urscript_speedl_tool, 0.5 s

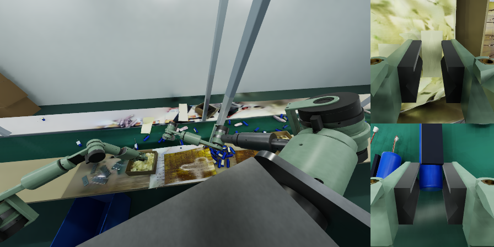R -151 804 599, -11 82 56, 98 20 -9, 18. L -301 714 347, 39 89 22, 90 -43 11, 16. Base. Head -24 45. Camera 811, 0 71 70, 100 0 0

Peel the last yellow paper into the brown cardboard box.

speedl(in_tool([-0.007, -0.009, 0.003, 0.02, 0.00, 0.00]), a=5) # right
rq_move(142) # right
speedl(in_tool([-0.001, -0.002, 0.002, 0.00, 0.00, 0.01]), a=5) # left
rq_move(140) # left
set_base([0.000, 0.000, 0.000])
set_head([0.00, 0.00])
